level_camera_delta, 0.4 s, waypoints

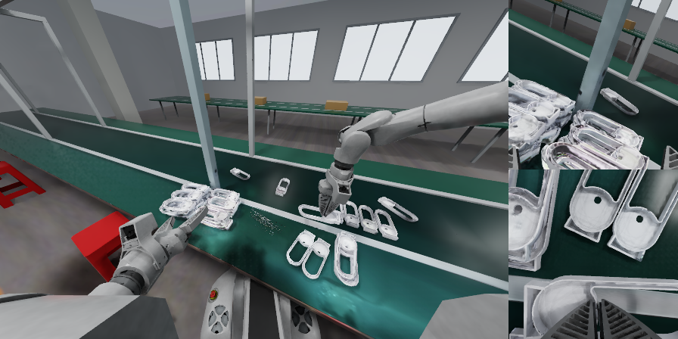R 302 498 416, -1 100 0, -96 -1 27, 4. L -229 404 332, 2 35 94, 95 -30 10, 119. Base. Camera 611, 0 55 84, 100 0 0

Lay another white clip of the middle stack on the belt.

R517505528500533499496 L500500500500500500499 B500500500
